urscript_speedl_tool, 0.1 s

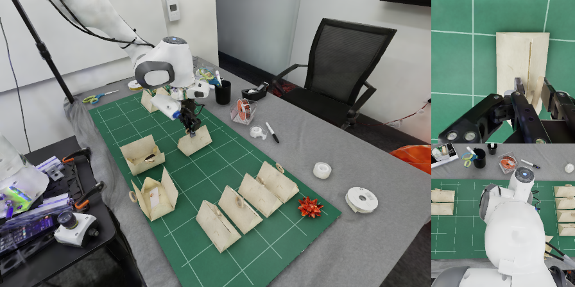R -128 546 668, 0 100 0, -63 0 78, 25. Camera 627, -4 68 74, 100 5 0

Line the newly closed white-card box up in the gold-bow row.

speedl(in_tool([0.027, 0.193, -0.035, -0.01, -0.02, -0.62]), a=5)
rq_move(255)
